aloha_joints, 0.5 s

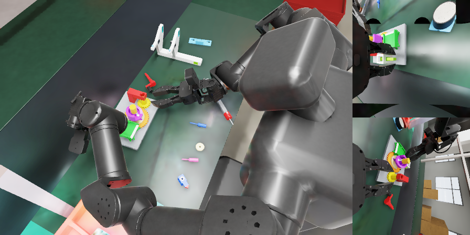R joints -32 -65 85 -110 -54 -20 -31, 464 -168 55, 85 38 -37, 41 -91 0, 41. L joints -57 13 -57 -70 164 -50 70, 568 29 44, 7 -40 -91, 99 14 2, 34. Camera 101 321 886, 25 -46 -85, -88 -47 0
[-0.996, 0.235, -0.990, -1.216, 2.869, -0.878, 1.226, 0.32, -0.551, -1.134, 1.491, -1.920, -0.939, -0.354, -0.535, 0.38]

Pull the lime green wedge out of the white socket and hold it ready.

[-0.978, 0.208, -0.970, -1.175, 2.840, -0.846, 1.222, 0.31, -0.551, -1.134, 1.491, -1.920, -0.939, -0.354, -0.535, 0.39]
